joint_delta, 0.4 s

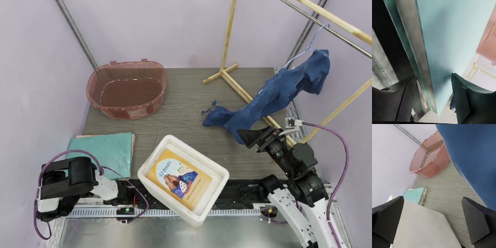R joints 23 14 40 -29 -6 46, 163 -187 303, 87 49 -5, 30 -62 -72, 89. L joints 107 93 38 -57 49 27, 77 455 41, 79 -1 -61, 61 0 79, 47. Camera -171 22 956, 49 1 -87, -1 -100 -2

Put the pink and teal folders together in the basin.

L504488508481500498456
